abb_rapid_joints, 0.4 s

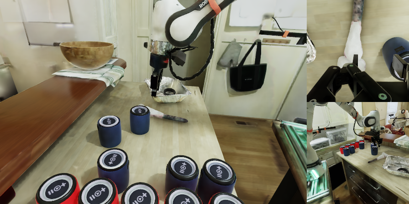R joints -5 25 7 -108 -5 137 -10, 653 18 153, 7 -1 -100, -25 97 -3, 56. Camera 372 624 440, 38 -80 -45, -89 -45 4
MoveAbsJ [-4.8,24.6,7.0,-108.1,-5.3,137.2,-9.6], vmax, fine, tool0;
g_MoveTo 56.2;

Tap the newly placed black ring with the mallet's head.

MoveAbsJ [-7.1,30.8,5.9,-103.0,-4.0,134.4,-10.5], vmax, fine, tool0;
g_MoveTo 56.0;
